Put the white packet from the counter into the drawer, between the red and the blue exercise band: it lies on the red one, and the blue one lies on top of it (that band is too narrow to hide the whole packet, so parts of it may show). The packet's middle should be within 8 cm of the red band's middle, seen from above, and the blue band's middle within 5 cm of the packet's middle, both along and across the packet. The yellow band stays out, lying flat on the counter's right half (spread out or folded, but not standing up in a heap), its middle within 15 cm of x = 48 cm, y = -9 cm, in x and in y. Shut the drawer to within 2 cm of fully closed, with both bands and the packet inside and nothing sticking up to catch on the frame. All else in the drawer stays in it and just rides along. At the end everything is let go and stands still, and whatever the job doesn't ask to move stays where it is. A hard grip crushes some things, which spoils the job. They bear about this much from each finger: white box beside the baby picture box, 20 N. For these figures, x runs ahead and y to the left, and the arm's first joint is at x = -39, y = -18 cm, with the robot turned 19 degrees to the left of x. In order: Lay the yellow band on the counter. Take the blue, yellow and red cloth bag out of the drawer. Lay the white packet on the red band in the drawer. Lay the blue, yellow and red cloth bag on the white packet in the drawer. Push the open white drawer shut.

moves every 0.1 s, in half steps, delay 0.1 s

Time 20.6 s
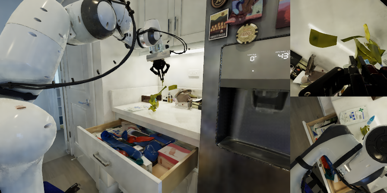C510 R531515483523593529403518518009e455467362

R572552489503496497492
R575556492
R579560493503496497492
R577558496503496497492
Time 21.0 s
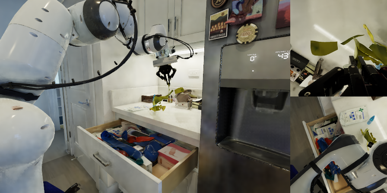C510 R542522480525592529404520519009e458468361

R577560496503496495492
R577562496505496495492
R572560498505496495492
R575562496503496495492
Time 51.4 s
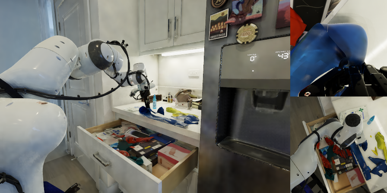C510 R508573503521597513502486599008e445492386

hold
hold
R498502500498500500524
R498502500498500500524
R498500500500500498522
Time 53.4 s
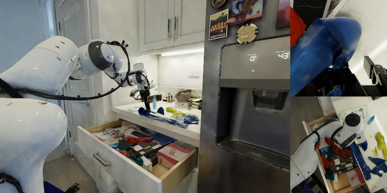C510 R508573503521597513502487599032e445492386

R490454490500500500506
R477420485500500500515
R464396480500502502511
R452406475498490502510
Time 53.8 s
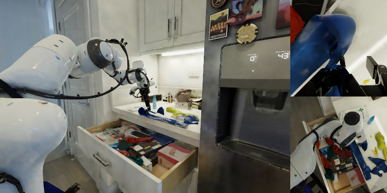C510 R507565505523596515500484599049e444489385

R448428474496478501500
R450458475494464499500
R450480475494456499500
R449490482497452497500
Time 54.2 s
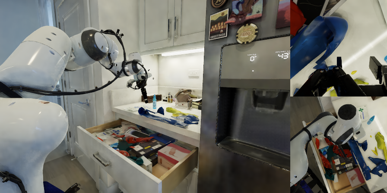C510 R502555504523596518485485598050e441483381

R447492488498450498500
R444492492498448498500
R442490493500448498500
R442490493501448496500
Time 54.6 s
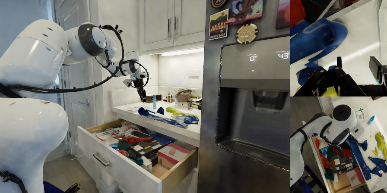C510 R496553506521595523460487591050e440478379

R442490493501448496500
R442490493501448496500
R444490496501448496500
R447492497501448496500
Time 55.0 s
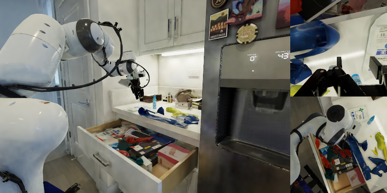C510 R488552508518594529437488577050e439475376

R449494499501448496500
R452496502501448496500
R454496504501448494500
R456498507501448494500
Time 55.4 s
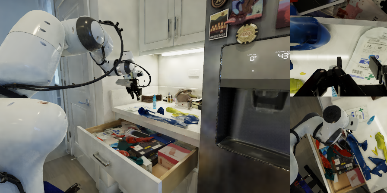C510 R482551510513593533418491557050e439474375

R455498508499448494500
R457500511500448492500
R458500513502448492500
R461502518502448492500
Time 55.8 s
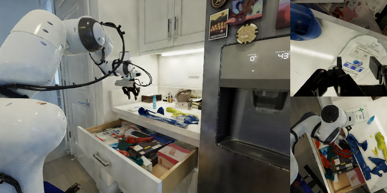C510 R476552512509593536406496533050e440474374

R463504520502448492500
R464506525502448492500
R465508529502450492500
R468510534502452492500
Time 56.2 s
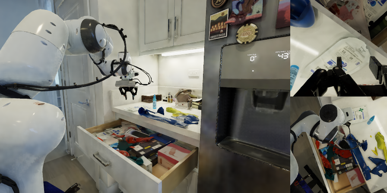C510 R470552514504593537400502506050e441474375

R471510537501456494500
R478508534503464497500
R483506531501470496500
R486504528500474498500
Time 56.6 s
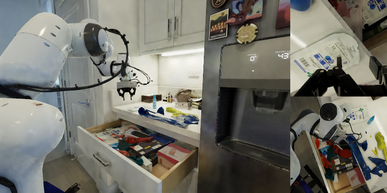C510 R466554517501593538401506486050e442476376

R484502525500474498500
R485502521500478500500
R488504518498480500500
R488502516498482500500
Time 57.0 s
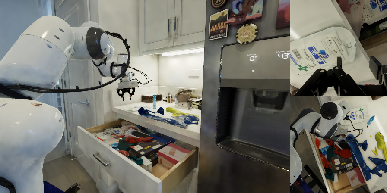C510 R464554520499592539404509475050e443478378

R491502512498486502500
R494500511498492502500
R496500507
R499500506
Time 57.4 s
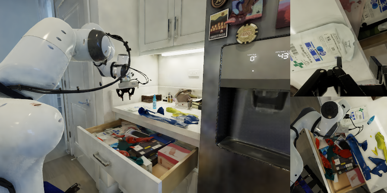C510 R463554521498592539405510470050e443479378

R497500503
R497500503
R499500504
R501500504
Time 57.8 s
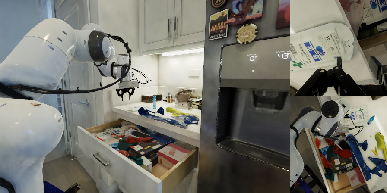C510 R463554521497592538405509469050e444480379

hold
hold
hold
hold
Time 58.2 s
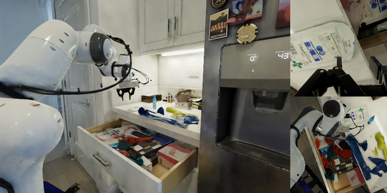C510 R463554522496592538405509469050e444481380

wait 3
R498522508
R497544516
R496566526
R497572534
R498566538
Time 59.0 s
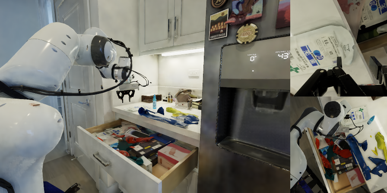C510 R463562522495593536405507469050e445484382

R499542534
R499532534506502499500
R499524531506502499500
R499520531506502499500
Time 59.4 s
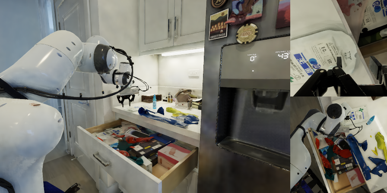C510 R462569525495593535405507468050e445489385

R498518526507502497500
R496518526507502497500
R497516524507502497500
R497516524506502499500
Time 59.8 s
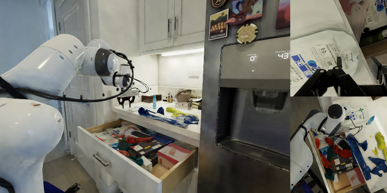C510 R462572526495593535405507468050e445492387

R499516522506502499500
R499516522506502499500
R500510520507502497500
R498506520507502497500
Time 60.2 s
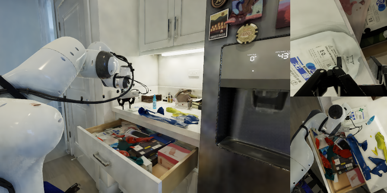C510 R462574527495593535405507468050e445494387

R498500518507502497460
R498498516506502499460
R499498514504502499460
R499500514504502499463
